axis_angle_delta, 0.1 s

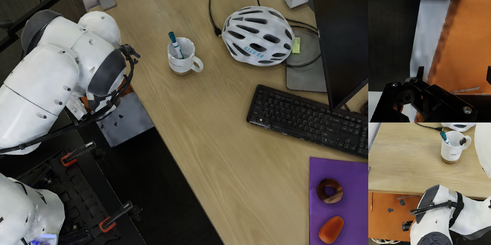R 352 381 -137, 30 17 -94, -13 98 13, 88. Camera 235 -329 1167, 21 30 -93, 82 -57 0

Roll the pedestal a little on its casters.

position: 1.2 1.6 -2.0; rotation: 0.79 -0.59 0.20 3.0; gripper: 8.8
